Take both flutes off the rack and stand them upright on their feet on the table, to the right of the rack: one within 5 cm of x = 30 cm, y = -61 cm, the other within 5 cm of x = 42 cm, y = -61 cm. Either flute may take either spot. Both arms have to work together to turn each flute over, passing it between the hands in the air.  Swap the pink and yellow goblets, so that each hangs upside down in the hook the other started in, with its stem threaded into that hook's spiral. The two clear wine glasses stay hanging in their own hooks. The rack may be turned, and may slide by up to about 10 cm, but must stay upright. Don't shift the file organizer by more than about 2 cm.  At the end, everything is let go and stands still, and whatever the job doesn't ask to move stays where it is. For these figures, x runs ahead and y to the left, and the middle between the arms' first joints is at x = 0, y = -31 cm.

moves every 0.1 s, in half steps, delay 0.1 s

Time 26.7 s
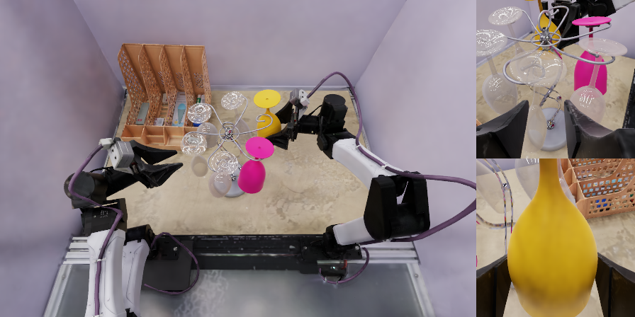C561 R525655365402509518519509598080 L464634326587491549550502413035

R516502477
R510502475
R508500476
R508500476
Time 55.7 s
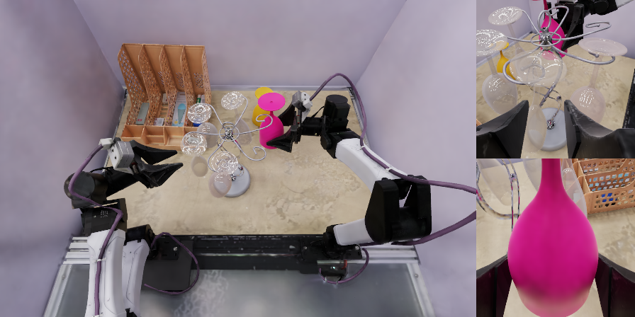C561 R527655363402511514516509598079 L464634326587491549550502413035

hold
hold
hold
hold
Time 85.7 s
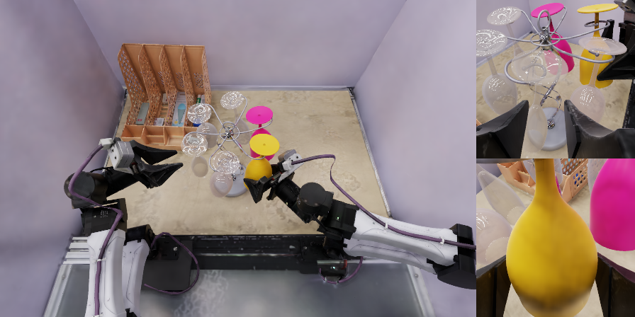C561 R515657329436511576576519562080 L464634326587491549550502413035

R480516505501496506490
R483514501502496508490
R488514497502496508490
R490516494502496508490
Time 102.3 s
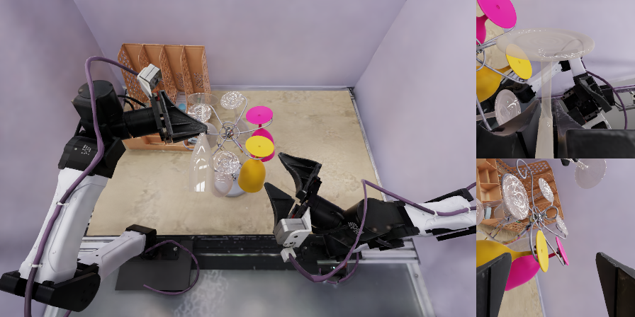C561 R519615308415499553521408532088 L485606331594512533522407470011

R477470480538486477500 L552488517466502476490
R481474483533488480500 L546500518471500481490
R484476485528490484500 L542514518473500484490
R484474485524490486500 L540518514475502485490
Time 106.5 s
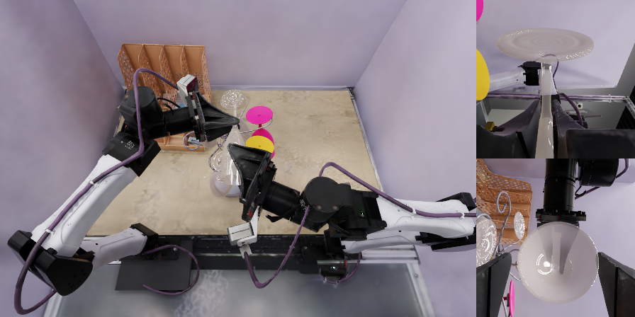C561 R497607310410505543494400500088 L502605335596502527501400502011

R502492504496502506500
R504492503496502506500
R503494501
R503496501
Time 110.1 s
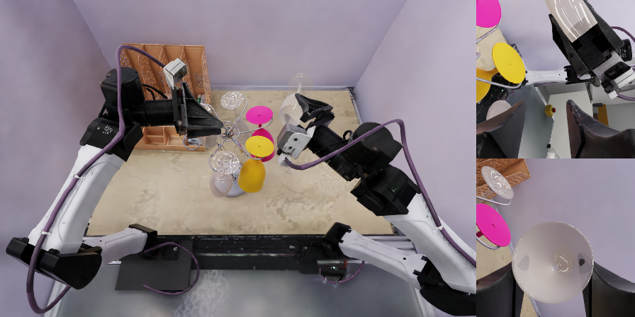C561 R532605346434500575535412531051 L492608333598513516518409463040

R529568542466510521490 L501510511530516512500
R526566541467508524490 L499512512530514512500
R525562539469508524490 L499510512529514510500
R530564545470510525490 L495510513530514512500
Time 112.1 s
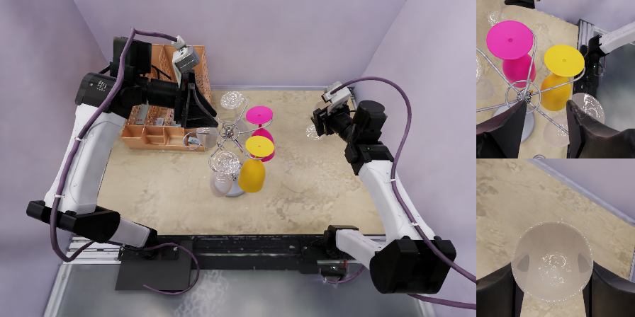C561 R569650379466531589586473543051 L489613342595531506514474405040

R532552538473510526490 L489520519522514509500
R531550543475512527490 L488524517522514509500
R529542542477510526490 L490524516522514509500
R526536541481510525490 L490522516520514510500
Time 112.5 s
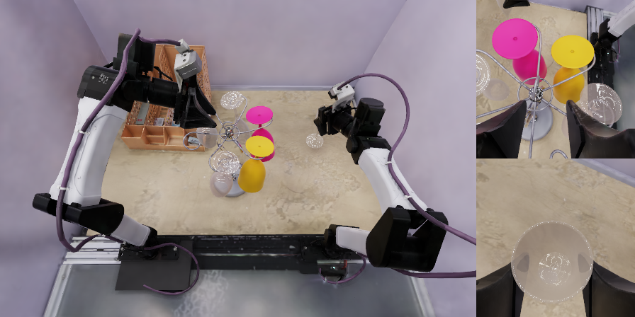C561 R576662384469541586592488538051 L488615344594534503507489401040

R516536532485506520490 L492520515516512510500
R506534522492502515490 L491520513511508508500
R495528513496500511490 L492518511505506506500
R495526509500498509490 L493516508502504504500
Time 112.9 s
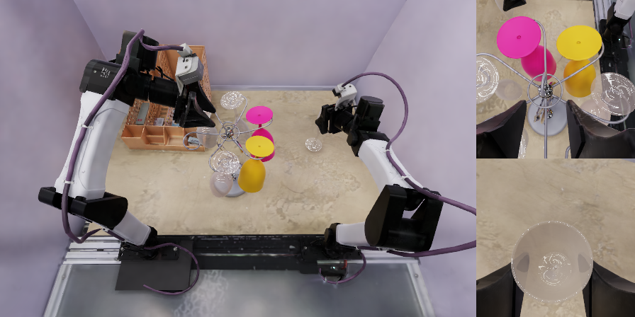C561 R580668388471545584594497534051 L487617345593538501501500400040

R495528504497498508490 L495512507
R495536498495498507490 L495510509
R494538496493498508490 L495510509492498502500
R493540495493498508490 L495510509492498502500
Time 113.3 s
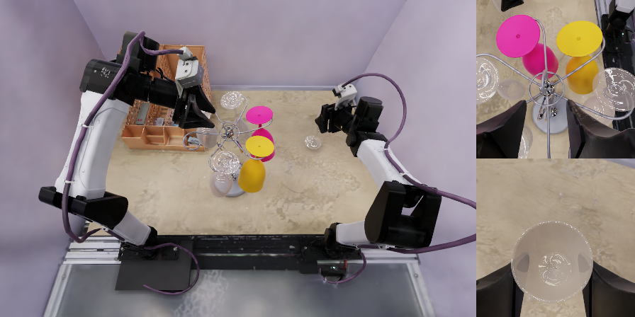C561 R580669390471543586594497534051 L487617345592538500499504400040

R493542495492498506490 L496508506492498502500
R494544496492498506490 L495504504
R494540496492498506490
R493534495492498506490
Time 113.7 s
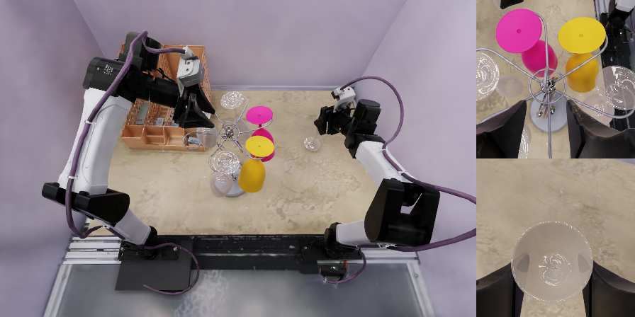C561 R580672390471543585594497534051 L486619346592540500500501400040

R493528495494498505490
R493524495494498505490
R495524494494498505490
R494524492492498506490
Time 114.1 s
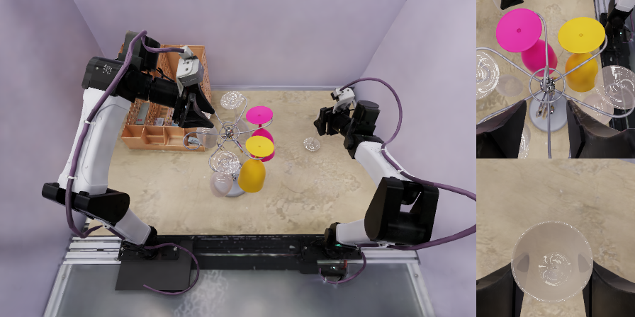C561 R580673390471543586594497534051 L486618346592540500500500400040

R494524492492498506490
R495516494494498505490
R498510496
R498506496
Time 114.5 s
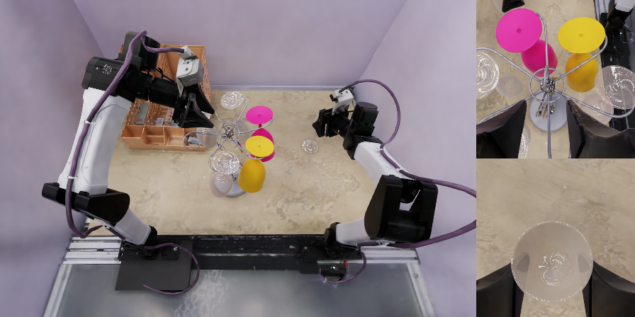C561 R580675390469544584594500535051 L486618346592540500500500400040

R499506498
R499504498
R498506496
R499504498
R499504498
R499504498
R499504498
R499504498
R499504498
R499504498
R499504498
R499504498
R499504498
R499504498
R499504498
R499504498
R499504498498500501539 L517510503500508500500
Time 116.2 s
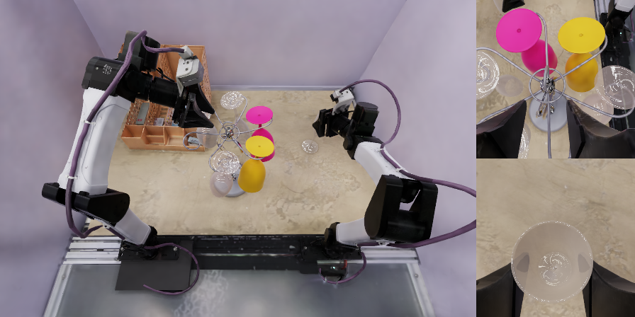C561 R580675390469544584594500535051 L486618346592540500500500400040

R499504498498500501539 L531522505500514500500
R505494482500500500532 L549534505500520500500
R514472469 L563544503500520500500
R522452448507502497500 L563538497502516499500
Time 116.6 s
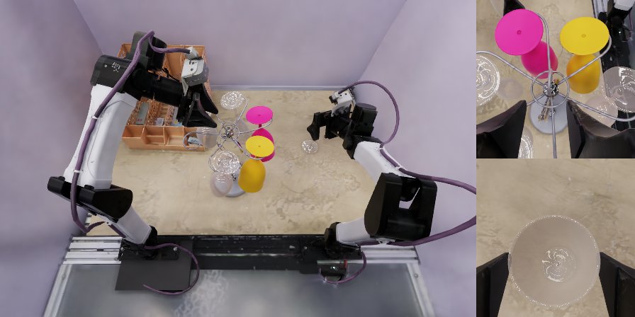C561 R579678388468548582594504535089 L489621348592540496496500400040

R528432433512502497500 L556536496502510499500
R520432444513498494500 L537526498
R508434452511496495500 L521514499
R497448461505494493500 L510506497
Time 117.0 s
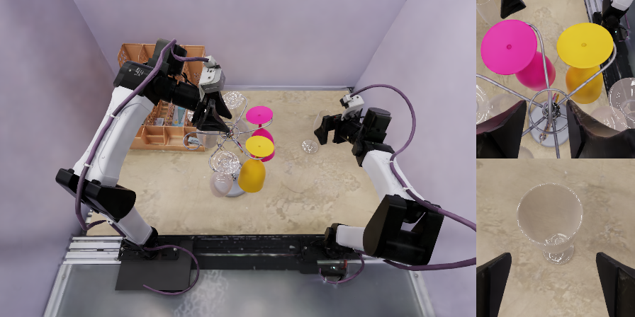C561 R583671379469546584595505532089 L497626348592539490489500401040

R494450465505496493500 L505506493
R498440472509496491500 L502508490
R500432482514498491500 L502506490
R503436492514498491500 L499502494
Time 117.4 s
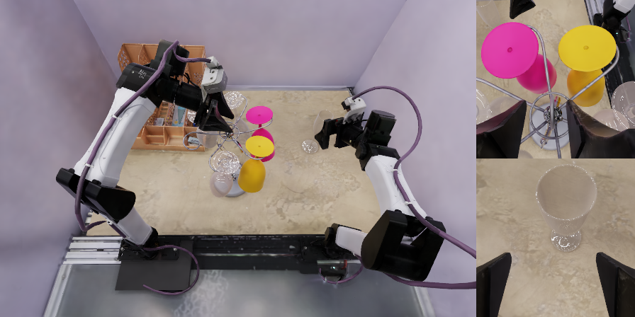C561 R582670373468549581594507533089 L498626348592538490489500401040

R504438498515498490500
R504438500515498490500
R504436500518498491500
R504432500520498491500 L499504503
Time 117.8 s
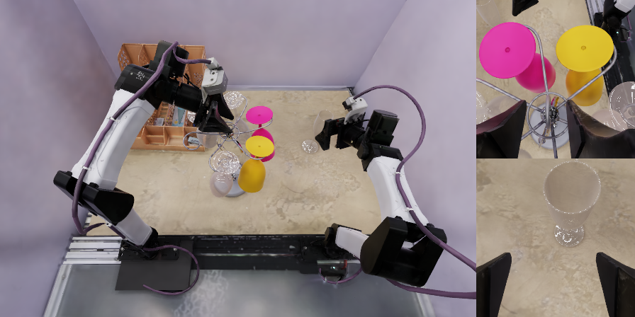C561 R581668371467550580594508533089 L498626347592539491490501401040

R503430501520498491500
R504432503520498491500
R504436505520498491500
R505442506518498491500
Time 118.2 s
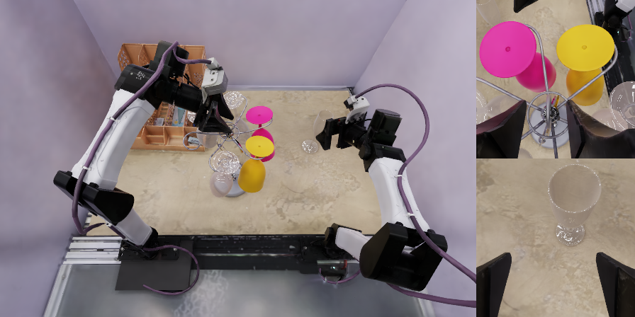C561 R581665370467550580594508533089 L498626347592539491490501401040

R506446508517498490500
R507446510517498490500
R507448510520498491500
R507450510520498491500
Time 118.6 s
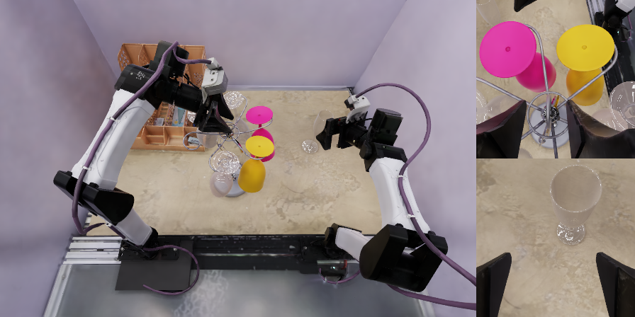C561 R581664369467550580594508533089 L498626347592539491490501401040

R505456511518498491500
R505462511514500493500
R503476510511500495500
R503492505
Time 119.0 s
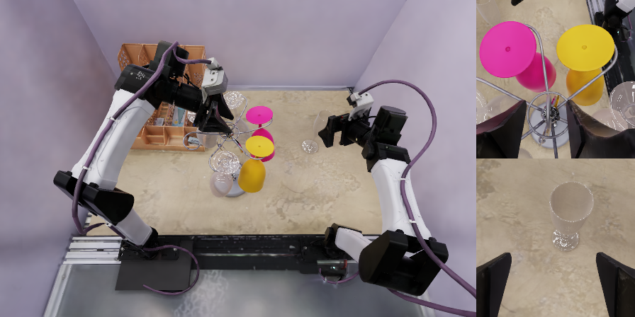C561 R581659370468545583594503534089 L498626347592539491490501401040

hold
R500504500
R500506500
R499508498
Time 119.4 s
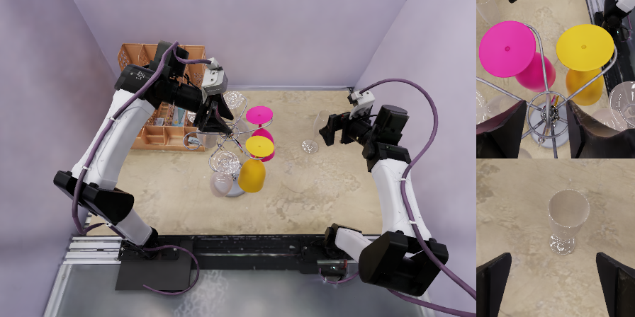C561 R581657371468543584594501535089 L498626347591539491490501401040

R499508498
R501508497
R501508497
R501508497
R501508497
R501508497
R501508497
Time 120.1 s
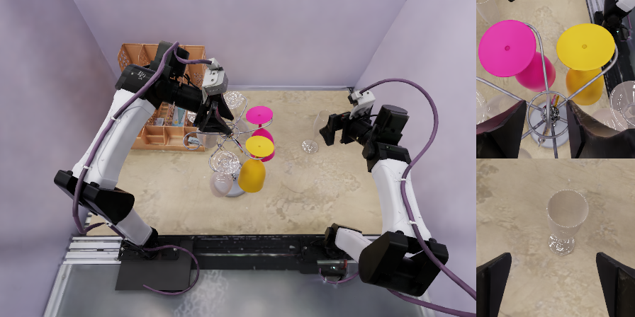C561 R582657371469543585594500534089 L498626347591540491490501401040

R499508498
R499508498
R499506498
R499504498
L500498500500500500460
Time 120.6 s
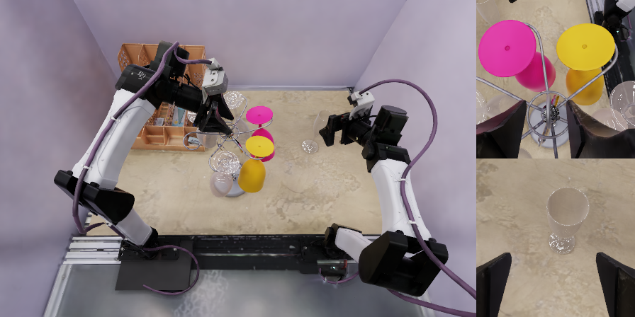C561 R582658371469544584594501534089 L498626347591540491490501401040

L500498500500500500460
L502498499500500500474
hold
hold
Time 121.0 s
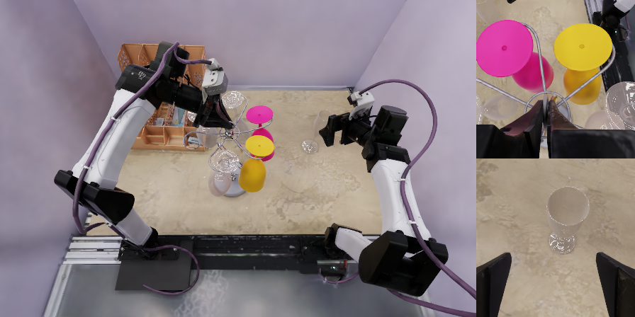C561 R582658371469544584594501534089 L498626347591539490489500401004

hold
hold
hold
hold
hold
hold
hold
hold
L499498503
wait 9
L499498503502498499497
L499498503502496499497
L499498503502492499497
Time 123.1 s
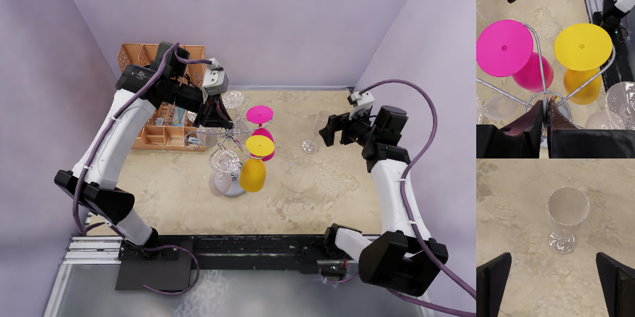C561 R582658371469544584594501534089 L498626347591540490490500401004

L500498500502488499497
L497500499502482499497
L497500499502476499497
L496500502502468499497
